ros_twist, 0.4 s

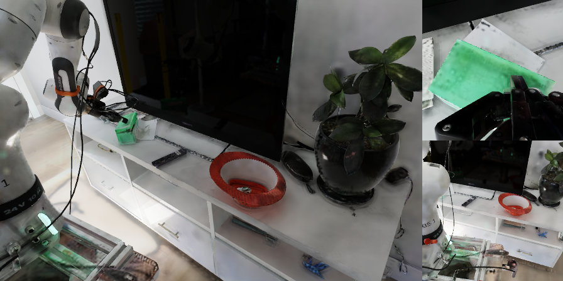R 597 292 108, 62 -39 -69, -52 -85 1, 0. Camera -173 -640 685, 72 44 -54, 48 -88 -8

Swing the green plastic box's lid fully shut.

twist: {linear: {x: 0.008, y: -0.011, z: -0.025}, angular: {x: -0.01, y: -0.01, z: 0.00}}
gripper: {position: 0.000}
